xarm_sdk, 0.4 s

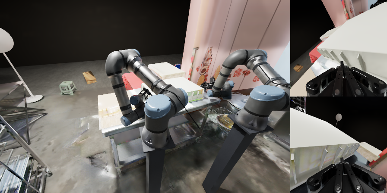R 665 -391 75, 62 71 -33, 77 -48 42, 0. L 552 240 78, 78 -46 -43, -62 -64 -45, 0. Camera -411 431 671, 84 -15 -51, -18 -98 0
right.set_servo_cartesian([665.0, -390.7, 75.1, 128.3, -58.0, 105.1])
right.set_gripper_position(0)
left.set_servo_cartesian([551.6, 240.3, 77.6, -133.7, -51.6, -83.6])
left.set_gripper_position(1)

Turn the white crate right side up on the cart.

right.set_servo_cartesian([663.4, -377.9, 73.1, 128.3, -58.0, 105.1])
left.set_servo_cartesian([552.1, 232.9, 73.7, -133.6, -51.6, -83.7])
left.set_gripper_position(0)
